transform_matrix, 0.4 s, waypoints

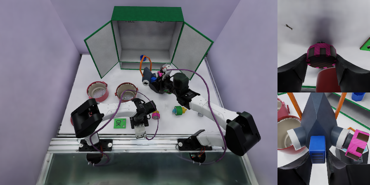R 340 -60 191, 70 66 -28, 66 -75 -10, 24. L 169 45 34, 2 -1 -100, -17 99 -1, 52. Camera -107 37 850, 49 0 -87, -1 -100 0
right matrix: 0.274 0.658 0.702 0.340 0.108 -0.746 0.657 -0.060 0.955 -0.104 -0.276 0.191; gripper: 0.024
left matrix: -0.986 -0.167 0.020 0.169 -0.167 0.986 -0.007 0.045 -0.019 -0.010 -1.000 0.034; gripper: 0.052

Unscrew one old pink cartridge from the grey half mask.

right matrix: 0.273 0.658 0.702 0.340 0.107 -0.746 0.658 -0.060 0.956 -0.104 -0.274 0.191; gripper: 0.000
left matrix: -0.986 -0.167 0.021 0.168 -0.168 0.986 -0.007 0.045 -0.020 -0.010 -1.000 0.034; gripper: 0.081
